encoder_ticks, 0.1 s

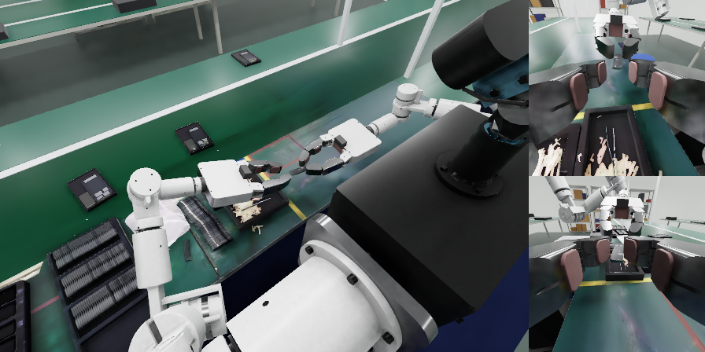R joints 114 -41 52 88 139 -60 84, 401 -159 142, 13 98 -13, 99 -14 0, 23. L joints -110 -94 111 -98 -72 88 58, 417 -81 141, -17 -93 -31, -98 18 0, 50. Camera -24 318 832, 52 -38 -76, -59 -81 -1
3349,1584,2636,3051,3633,1370,3004,23,797,974,3313,933,1231,3051,2704,50

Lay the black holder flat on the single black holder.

3350,1583,2638,3045,3634,1367,3002,23,814,949,3334,943,1256,3024,2712,50
